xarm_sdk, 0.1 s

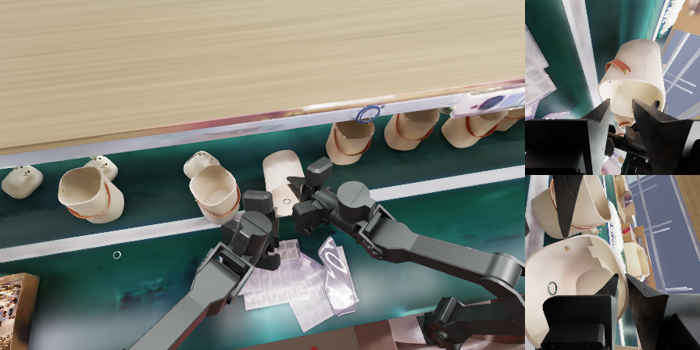R 362 -20 181, 78 56 -29, 41 -10 91, 6. L 298 31 146, 65 -52 -55, 65 2 76, 26. Camera 55 101 822, 46 -8 -88, -17 -99 0
right.set_servo_cartesian([362.0, -20.3, 180.7, 107.6, -17.6, 120.3])
right.set_gripper_position(56)
left.set_servo_cartesian([298.4, 30.6, 145.9, 126.1, 20.7, 65.5])
left.set_gripper_position(253)

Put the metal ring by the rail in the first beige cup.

right.set_servo_cartesian([366.7, -36.4, 179.9, 109.9, -23.4, 115.5])
right.set_gripper_position(0)
left.set_gripper_position(257)
